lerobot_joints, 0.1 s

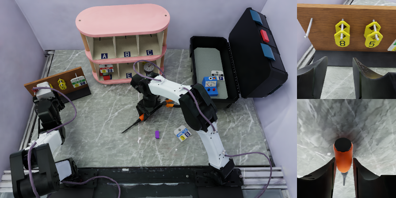R joints 42 129 99 -63 1 92, 292 6 15, -1 -3 -100, -76 -64 3, 25. L joints 17 67 15 38 -7 -1, 329 425 132, 90 40 -19, 41 -91 0, 39. Camera -185 13 961, 52 -3 -85, -2 -100 2
{"right_j1.pos": 42.0, "right_j2.pos": 129.0, "right_j3.pos": 99.1, "right_j4.pos": -63.3, "right_j5.pos": 0.8, "right_j6.pos": 92.1, "right_grip.pos": 28, "left_j1.pos": 16.6, "left_j2.pos": 67.0, "left_j3.pos": 14.9, "left_j4.pos": 38.4, "left_j5.pos": -7.4, "left_j6.pos": -1.1, "left_grip.pos": 45}

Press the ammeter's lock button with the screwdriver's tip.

{"right_j1.pos": 41.5, "right_j2.pos": 123.7, "right_j3.pos": 104.1, "right_j4.pos": -73.5, "right_j5.pos": 6.9, "right_j6.pos": 87.5, "right_grip.pos": 0, "left_j1.pos": 16.6, "left_j2.pos": 67.0, "left_j3.pos": 14.9, "left_j4.pos": 38.4, "left_j5.pos": -7.4, "left_j6.pos": -1.1, "left_grip.pos": 46}
